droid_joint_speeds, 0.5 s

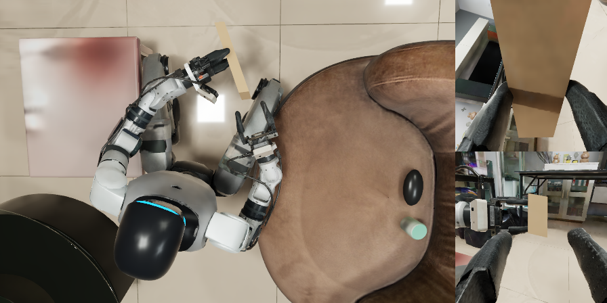R joints 18 -13 -6 -22 19 -5 42, 263 -113 574, 79 60 14, 60 -80 3, 55. L joints -26 14 -17 17 51 -26 -10, 378 -12 554, 71 -71 -3, -23 -19 -96, 46. Camera 286 -86 1546, -14 0 -99, 30 -95 -4

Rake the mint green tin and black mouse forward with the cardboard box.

[-0.36, 0.14, 0.18, 0.18, -0.20, 0.10, -0.19, 0.27, 0.00, 0.00, 0.00, 0.00, 0.00, 0.00, 0.00, 0.97]
